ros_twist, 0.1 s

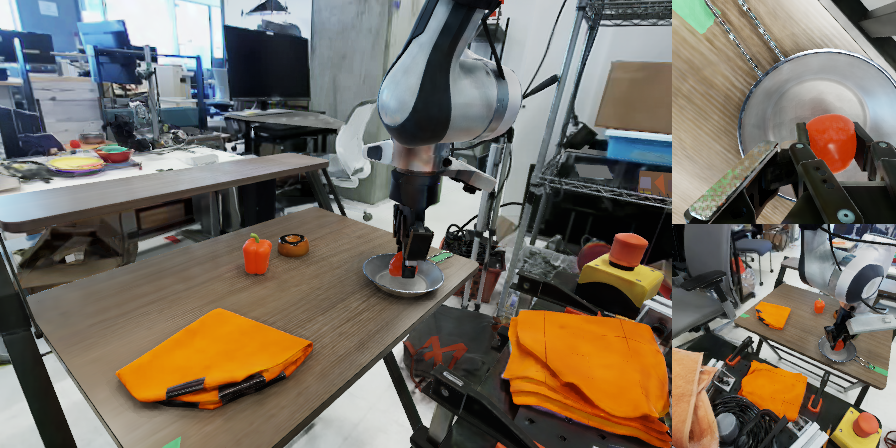R 539 -99 36, -2 1 -100, -72 69 2, 37. Camera 253 411 331, 61 -70 -37, -74 -67 5

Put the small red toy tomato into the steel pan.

twist: {linear: {x: 0.003, y: -0.002, z: -0.029}, angular: {x: 0.00, y: 0.00, z: 0.00}}
gripper: {position: 0.000}
